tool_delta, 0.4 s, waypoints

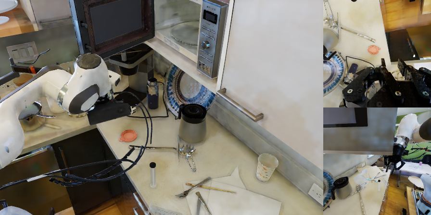R -206 665 815, 0 92 39, -96 11 -27, 35. Camera 1032, 0 60 80, 100 0 0

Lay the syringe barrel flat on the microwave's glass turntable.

R551490541490536476508
